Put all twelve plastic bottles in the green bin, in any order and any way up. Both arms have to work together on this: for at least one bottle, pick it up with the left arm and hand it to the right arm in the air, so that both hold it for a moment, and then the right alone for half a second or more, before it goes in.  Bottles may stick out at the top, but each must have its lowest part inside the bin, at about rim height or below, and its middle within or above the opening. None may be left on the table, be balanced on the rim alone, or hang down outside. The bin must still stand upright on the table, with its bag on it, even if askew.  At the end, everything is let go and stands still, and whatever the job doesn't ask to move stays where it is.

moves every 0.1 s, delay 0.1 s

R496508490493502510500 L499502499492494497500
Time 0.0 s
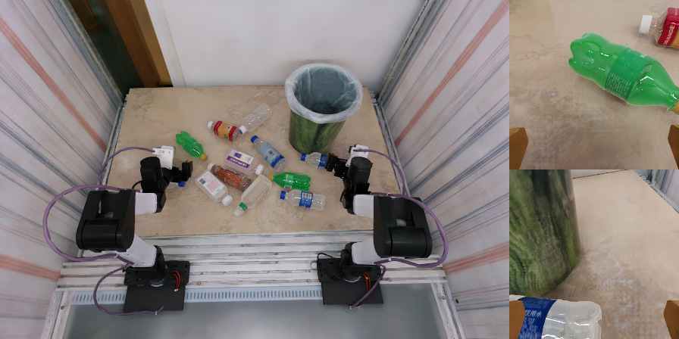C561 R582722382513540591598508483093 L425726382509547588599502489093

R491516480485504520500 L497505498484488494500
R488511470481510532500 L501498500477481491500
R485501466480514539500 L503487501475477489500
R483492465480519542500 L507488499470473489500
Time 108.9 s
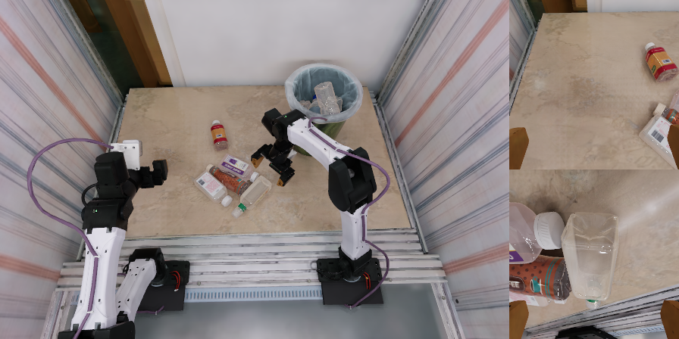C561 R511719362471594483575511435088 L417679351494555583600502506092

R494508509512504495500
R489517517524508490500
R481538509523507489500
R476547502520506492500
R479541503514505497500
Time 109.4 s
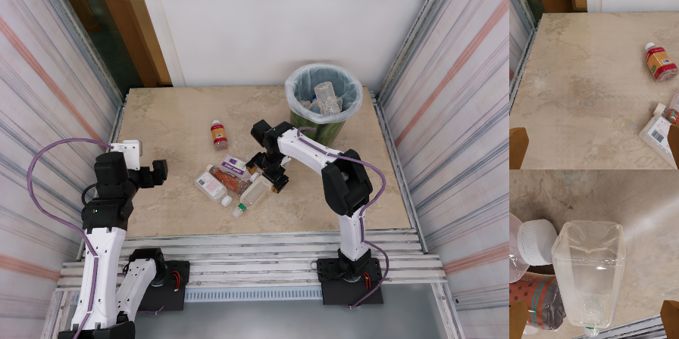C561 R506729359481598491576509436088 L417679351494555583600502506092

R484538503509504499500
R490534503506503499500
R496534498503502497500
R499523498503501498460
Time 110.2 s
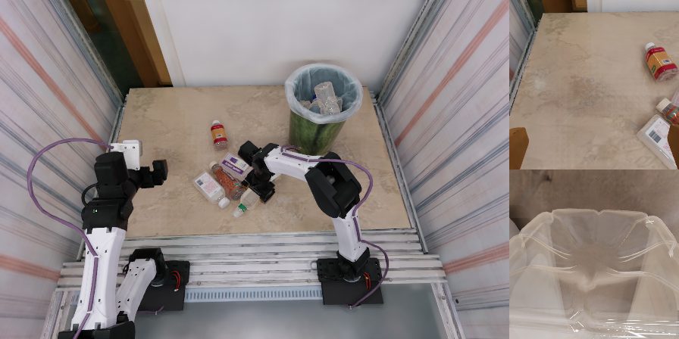C561 R500743354484598495576509436055 L417679351494555583600502506092

R502506507504502499460
R509481502503500498490
R514455498501498497490
R528435495502493499490
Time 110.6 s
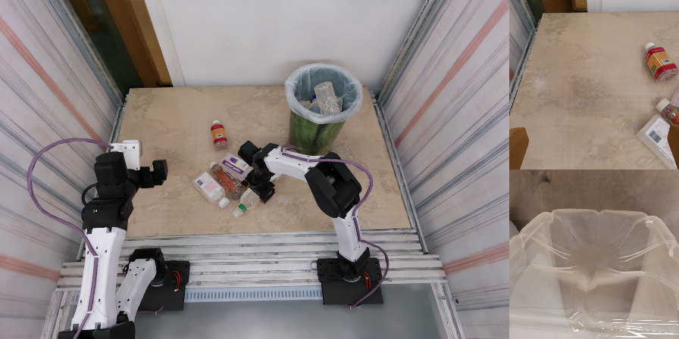C561 R501743354484599495576509435054 L417679351494555583600502506092

R538416492502487502490
R555417479501483506490
R567429465499480506490
R571440456500478507490
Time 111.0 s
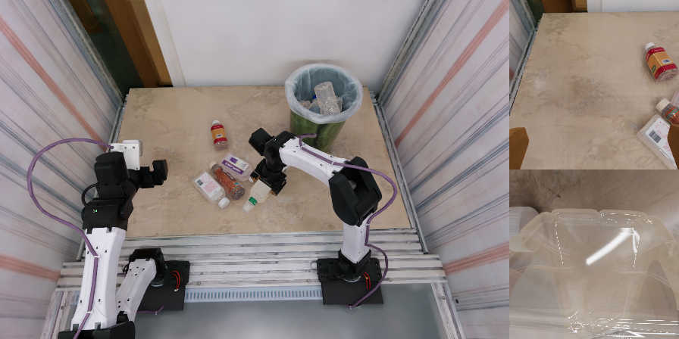C561 R511724354483599499580513442054 L417679351494555583600502506092

R568444452501477507490
R555429471510480509490
R545415488518484510490
R535410508523490506490
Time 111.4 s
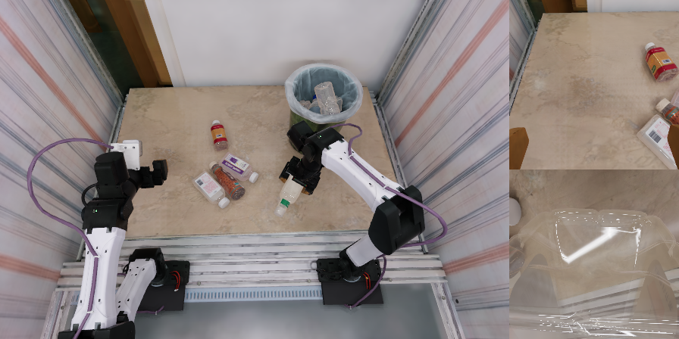C561 R532706347478597504587521455054 L417679351494555583600502506092

R528408523526495503490
R521419535526498500490
R520429543525499498490
R518431551528498498490
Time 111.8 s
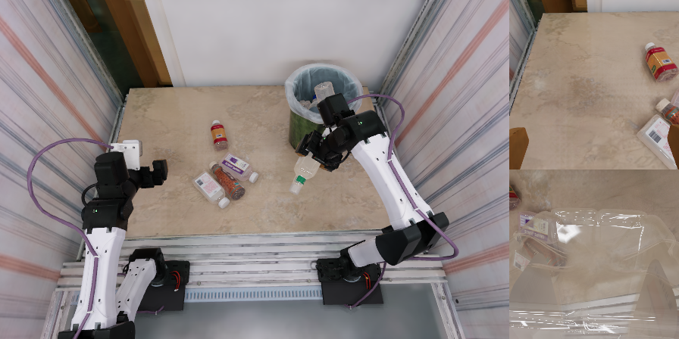C561 R540678357472591531586538465054 L417679351494555583600502506092

R517426558533497499490
R517418560538496500490
R516409564543495500490
R516409567543495498490
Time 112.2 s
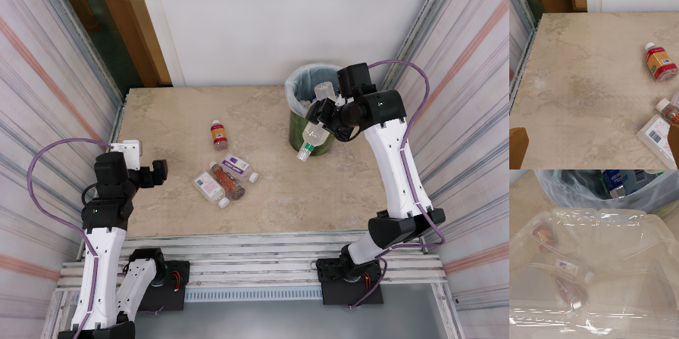C561 R546658374473579555585546476054 L417679351494555583600502506092

R516412568542494496490
R518418569542494490490
R520422569543494485490
R522438567540495476490
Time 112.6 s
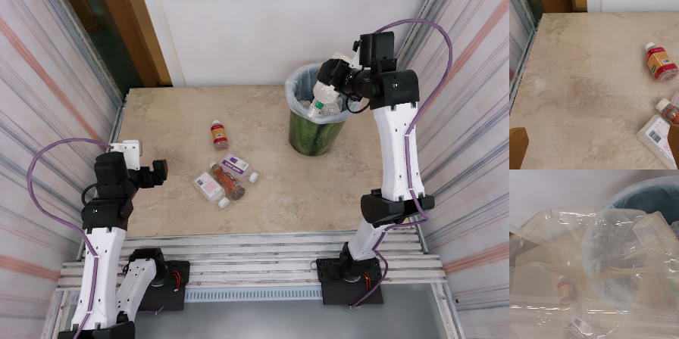C561 R552638396475557578588547494054 L417679351494555583600502506092

R524451567537496469490
R515489561525495463490
R504519557516493460490
R498522536509492470490
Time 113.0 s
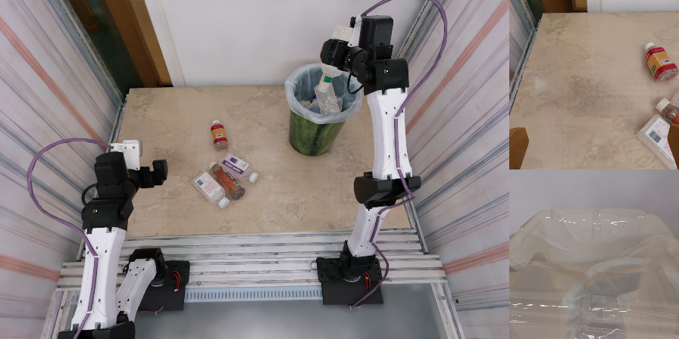C561 R556637416484545588597522507054 L417679351494555583600502506092

R494513520506492481490
R495490509509493490490
R497475504511495495490
R497472503512497497490
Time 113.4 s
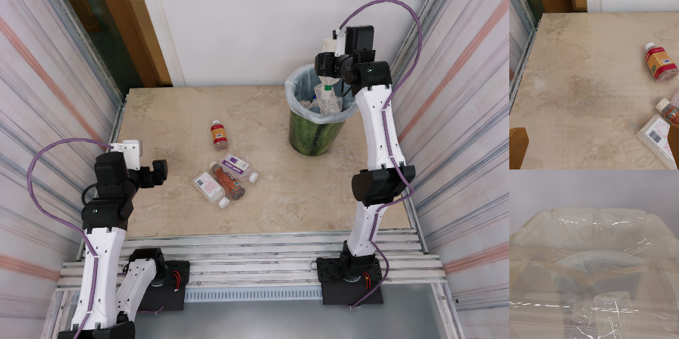C561 R556649422487552585599504512054 L417679351494555583600502506092

R497471503511497499490
R497472502511498499490
R497472502511498499490
R497473501510498500490
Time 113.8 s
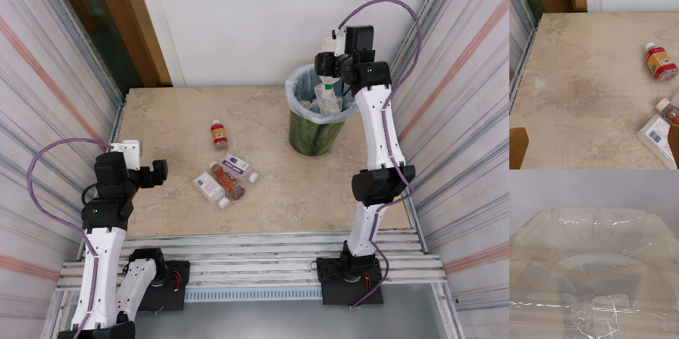C561 R556649423487550586599502514054 L417679351494555583600502506092

R498477499508498500490
R499482497506499500490
R500485496504499501490
R500487495503499501490
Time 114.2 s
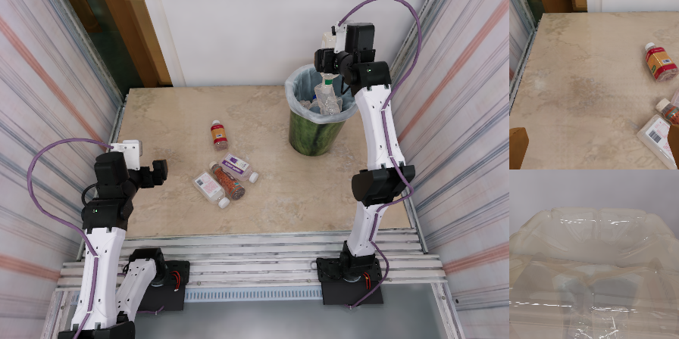C561 R555645424487545588599500515054 L417679351494555583600502506092

R500490495
R500493496
R500496498
hold
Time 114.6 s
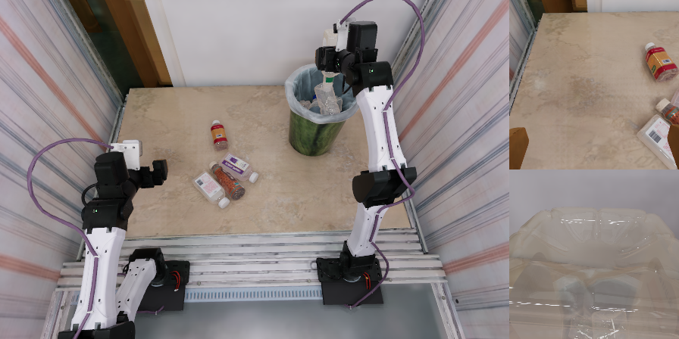C561 R555643423487543589599500515054 L417679351494555583600502506092

hold
R500502499
R500503500
R500503500
R500503500
R500503500
R500503500
R500503500
R500503499
R496525496490500501490
R493547493482500503490
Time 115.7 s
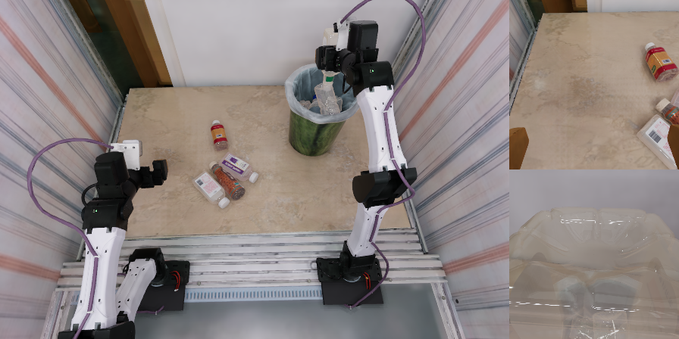C561 R555642423486543589599500515054 L417679351494555583600502506092

R489571489473500504490
R485590486466499505490
R482595486465498505490
R482596489466498505490
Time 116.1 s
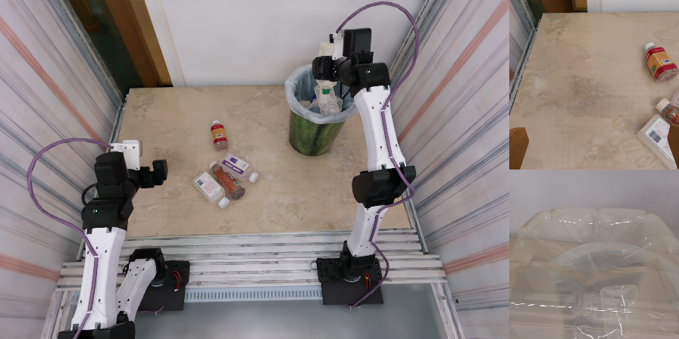C561 R553654420484557581599506516054 L417679351494555583600502506092

R486590495470499503490
R490582498474499501490
R493567498479499500490
R495557498482499499490
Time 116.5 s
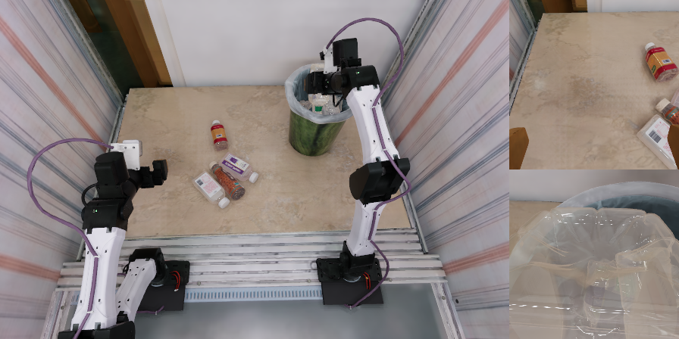C561 R550670418480571567598512516054 L417679351494555583600502506092

R496547498485500499515
R496543497486500499515
R496540496487500499514
R496538497488500499500
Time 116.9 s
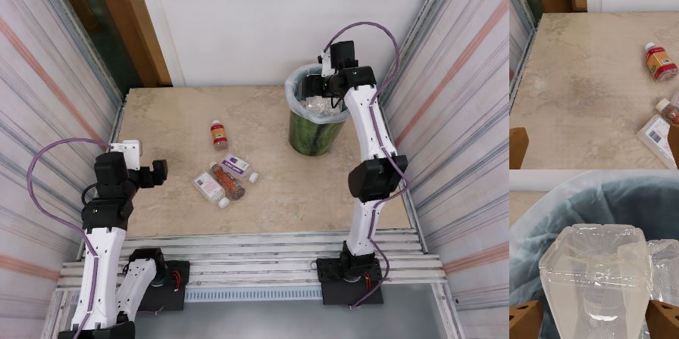C561 R550674419480574565598512516067 L417679351494555583600502506092

R496537497488500499500
R497537497488500499500
R501525504494501497500
R507506511502502496500
